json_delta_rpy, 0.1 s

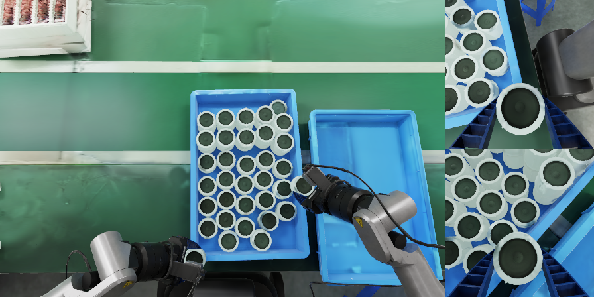R 380 -259 104, 33 33 -88, 70 -71 0, 61. L 171 76 105, -10 -56 -82, -98 18 0, 60. Camera 294 6 978, 23 -2 -97, -1 -100 2

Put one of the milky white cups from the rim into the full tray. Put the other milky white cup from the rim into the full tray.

{"right": {"position": {"x": -0.1, "y": 0.3, "z": 3.8}, "grip": 0.19}, "left": {"position": {"x": -0.1, "y": -0.7, "z": 5.9}, "grip": 0.19}}
